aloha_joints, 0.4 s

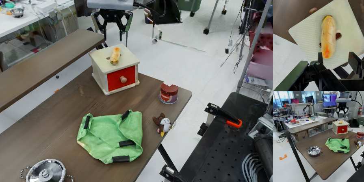R joints -13 56 4 -63 -4 121 45, 767 -144 186, 2 -1 -100, 81 58 1, 51. Camera 208 438 610, 47 -60 -64, -79 -61 0
[-0.232, 0.975, 0.073, -1.101, -0.072, 2.117, 0.787, 0.58]

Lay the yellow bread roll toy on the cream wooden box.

[-0.235, 0.965, 0.077, -1.122, -0.067, 2.105, 0.786, 0.57]
